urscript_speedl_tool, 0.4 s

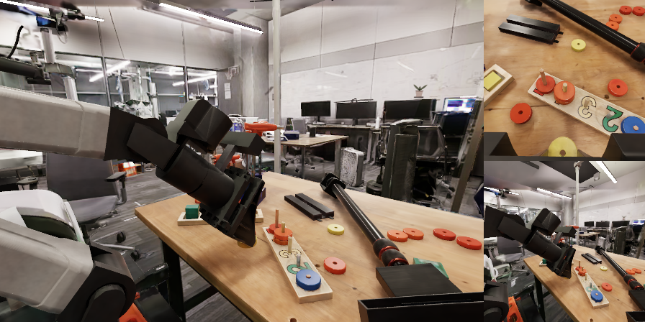R -4 220 387, 62 65 45, 60 -1 -80, 32. Camera 276, -1 21 98, 100 3 0

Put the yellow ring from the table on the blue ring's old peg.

speedl(in_tool([0.060, 0.113, 0.030, -0.29, -0.02, 0.08]), a=5)
rq_move(255)
